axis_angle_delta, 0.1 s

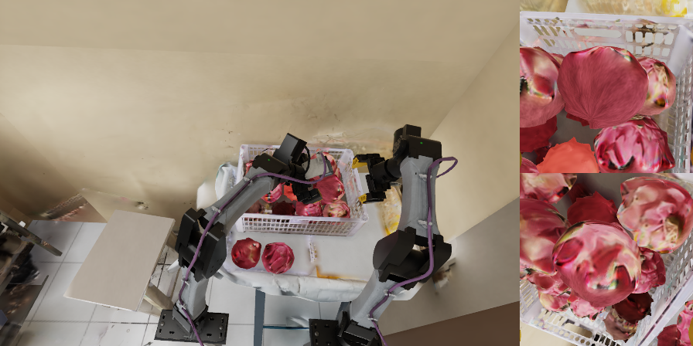R 390 -264 262, 31 31 -90, -91 -16 -37, 92. L 392 -123 250, 29 -70 -65, -96 -23 -18, 93. Camera -93 40 885, 62 2 -78, 5 -100 2

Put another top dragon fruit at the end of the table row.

right gripper: 9.3
left position: 0.1 0.1 -0.2; rotation: 0.76 -0.30 0.57 0.4; gripper: 9.3
